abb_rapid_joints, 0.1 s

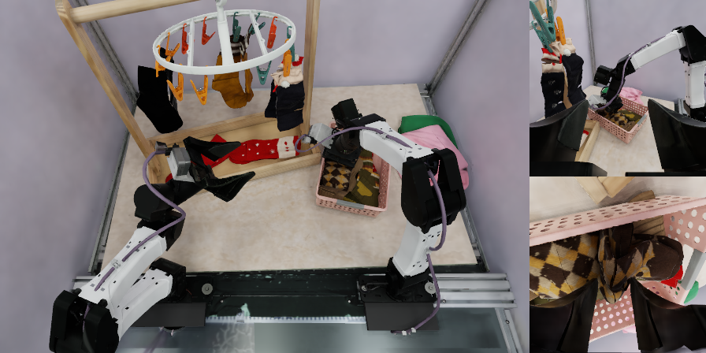R joints 19 106 78 -41 3 -52, 390 -208 80, 33 7 -94, 89 -35 28, 45. L joints -21 48 24 56 42 -23, 218 96 354, 37 -84 39, -92 -40 2, 83. Camera -158 16 955, 48 4 -88, 0 -100 -4
T_ROB_R: MoveAbsJ [19.0,106.0,77.5,-41.2,2.8,-51.9], vmax, fine, tool0;
T_ROB_R: g_MoveTo 44.6;
T_ROB_L: MoveAbsJ [-20.8,48.3,24.2,56.3,41.5,-23.2], vmax, fine, tool0;
T_ROB_L: g_MoveTo 82.6;

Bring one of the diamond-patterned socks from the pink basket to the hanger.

T_ROB_R: MoveAbsJ [19.0,106.3,77.5,-41.1,2.7,-52.0], vmax, fine, tool0;
T_ROB_R: g_MoveTo 43.8;
T_ROB_L: g_MoveTo 83.0;
